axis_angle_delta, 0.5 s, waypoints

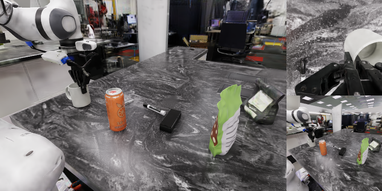R 313 270 99, -2 -3 -100, -4 100 -2, 7. Camera 15 -350 397, 66 59 -47, 65 -76 -3

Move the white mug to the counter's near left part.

position: -0.4 0.3 -1.4; rotation: 0.54 -0.33 -0.78 2.7; gripper: 0.0
